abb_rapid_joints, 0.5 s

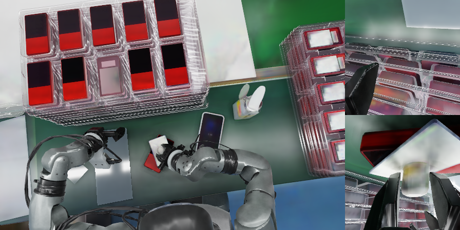R joints -44 -25 54 -26 -92 -59 58, 202 38 38, 38 45 -81, -75 66 1, 26. L joints -41 74 -23 -4 67 -68 -25, 287 180 79, 39 -33 -86, 15 95 -29, 80. Camera 168 6 864, 17 -3 -99, -15 -99 0
T_ROB_R: MoveAbsJ [-44.2,-24.9,53.6,-26.2,-92.2,-58.6,57.7], vmax, fine, tool0;
T_ROB_R: g_MoveTo 26.0;
T_ROB_L: MoveAbsJ [-40.8,74.4,-22.8,-4.3,66.8,-68.0,-25.1], vmax, fine, tool0;
T_ROB_L: g_MoveTo 79.6;

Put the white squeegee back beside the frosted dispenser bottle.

T_ROB_R: MoveAbsJ [-43.4,-29.7,49.0,-32.2,-83.1,-59.8,64.3], vmax, fine, tool0;
T_ROB_R: g_MoveTo 0.0;
T_ROB_L: g_MoveTo 80.4;
